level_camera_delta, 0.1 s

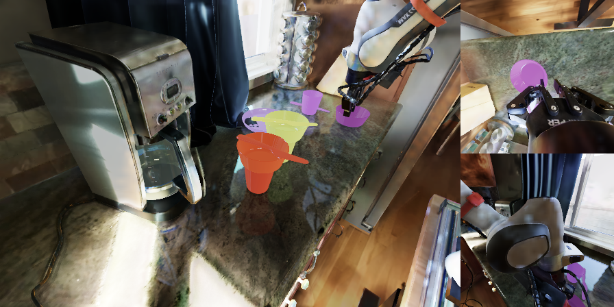R 427 353 730, 16 97 17, -68 23 -70, 32. Camera 426, 0 60 80, 100 0 0

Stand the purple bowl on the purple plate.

R502516507499500499501
